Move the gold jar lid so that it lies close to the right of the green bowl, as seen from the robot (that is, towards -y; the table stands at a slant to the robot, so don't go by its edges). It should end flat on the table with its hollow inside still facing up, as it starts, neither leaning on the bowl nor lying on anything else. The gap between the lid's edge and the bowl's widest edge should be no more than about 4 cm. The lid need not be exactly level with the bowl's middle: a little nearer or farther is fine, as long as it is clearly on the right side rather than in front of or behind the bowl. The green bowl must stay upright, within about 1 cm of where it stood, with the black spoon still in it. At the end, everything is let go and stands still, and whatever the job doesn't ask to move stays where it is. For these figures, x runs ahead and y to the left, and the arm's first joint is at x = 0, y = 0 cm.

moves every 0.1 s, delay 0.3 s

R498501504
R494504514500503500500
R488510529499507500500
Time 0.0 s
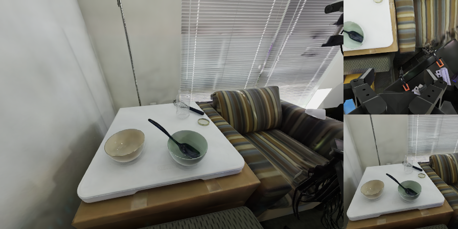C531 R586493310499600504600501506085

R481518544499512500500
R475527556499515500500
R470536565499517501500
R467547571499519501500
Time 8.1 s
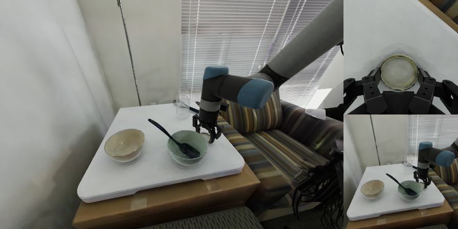C531 R539595346500600500569500428062

R500505500
R500504500
R500503499
R500502499
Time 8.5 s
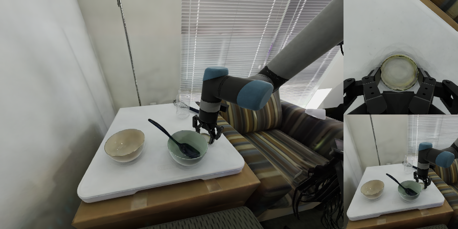C531 R539596346500600500569500428062

R500502500
hold
hold
R501500499499500500523
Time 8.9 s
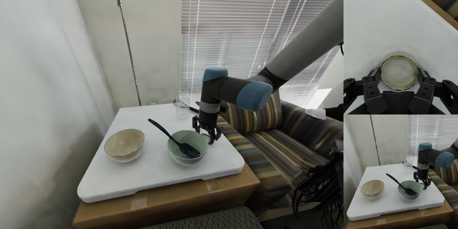C531 R539596346500600500569500428062

R501500499499500500523
R501499499500500500523
R500497500500500500514
R500491500
R500485500
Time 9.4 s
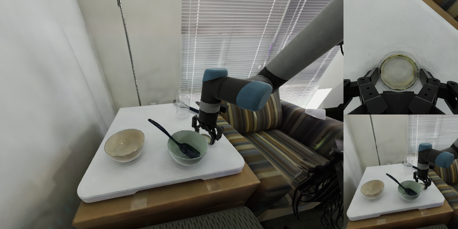C531 R539596345500600500569500428083

R500481501
R500481501
R500482501
R500481501
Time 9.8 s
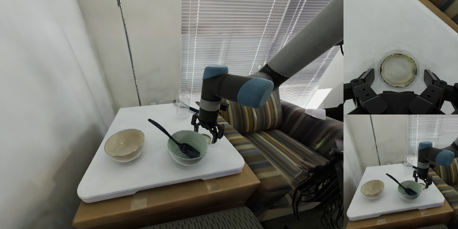C531 R539592345500600499569499428085

R500484501
R500483501
R500483502
R500480502
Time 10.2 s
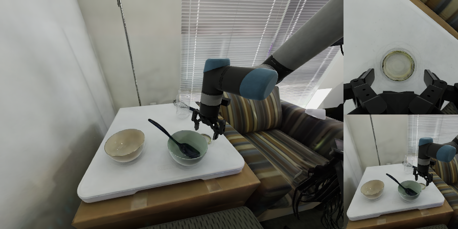C531 R539587345500600499569499428085

R500480502
R500480502
R500480502
R500484502
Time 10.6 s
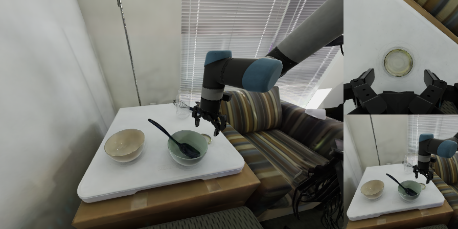C531 R539582345500600499569499428085

R500490502
R500495502
R500496501
R500497501
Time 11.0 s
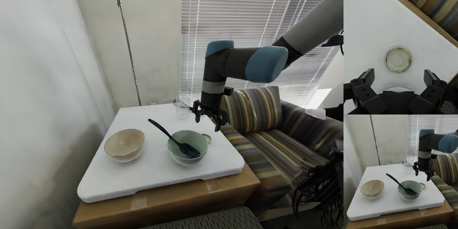C531 R539577345500600499569499428085

R500498501
hold
hold
hold
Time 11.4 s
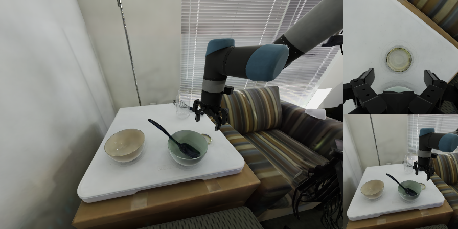C531 R539577345500600500569500428085

hold
hold
hold
hold
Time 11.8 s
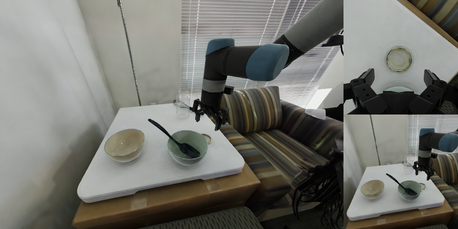C531 R539576345500600500569500428085

hold
hold
hold
hold
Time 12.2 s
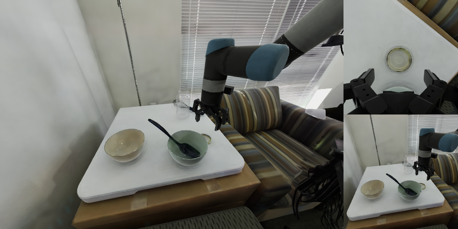C531 R539576345500600500569500428085

hold
hold
hold
hold
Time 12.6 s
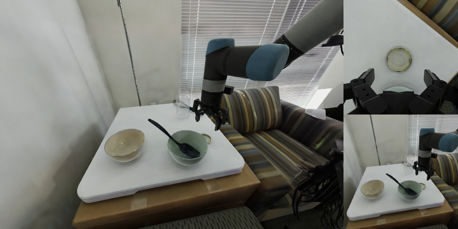C531 R539576345500600500569500428085

done
